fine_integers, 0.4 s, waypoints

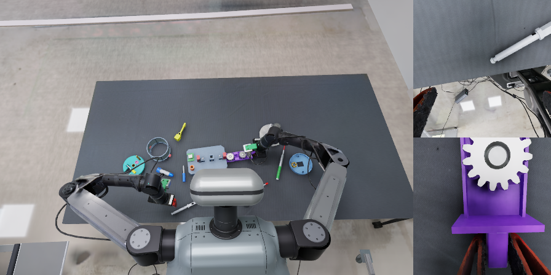R 431 -205 21, -2 24 -97, 100 9 0, 14. L 161 254 128, -18 -6 -98, -20 -98 9, 92. Camera 23 44 1189, 40 1 -92, -3 -100 -2
43084,-20527,2125,-19887,-21851,-2425,1434,16102,25396,12761,30384,-3198,-2711,9160

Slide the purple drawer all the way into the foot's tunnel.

41820,-11362,2110,-19571,-21913,-2702,0,16102,25396,12761,30384,-3198,-2711,9160
